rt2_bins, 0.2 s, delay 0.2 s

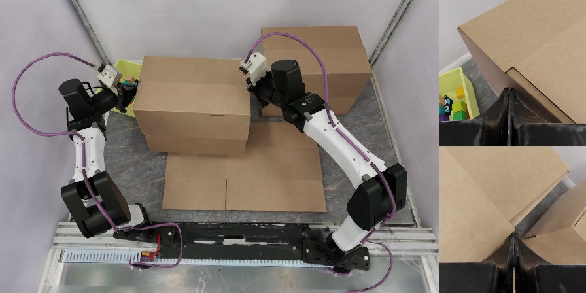R 407 -3 276, 65 63 -43, 75 -61 25, 0. L 377 355 275, 83 -55 -13, -56 -82 -13, 0. Camera -166 -6 977, 46 10 -88, 13 -99 -4

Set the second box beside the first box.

0 150 130 125 127 129 127 254 151 130 126 128 129 129 255
